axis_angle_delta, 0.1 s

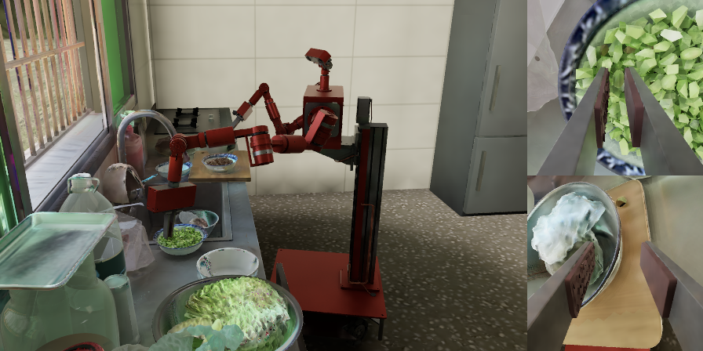R 565 -344 143, 57 37 -73, 10 -92 -39, 35. L 532 768 70, 14 12 -98, -53 -83 -18, 11. Base. Head 31 46. Camera 8 2093 784, 14 -93 -34, -99 -15 0

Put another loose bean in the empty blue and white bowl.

right position: 0.0 0.0 0.0; rotation: -0.74 -0.67 0.08 0.1; gripper: 3.4
left position: 0.0 0.0 0.0; gripper: 0.6
base: 0.0 0.0 0.0
head: 0.0 -0.1
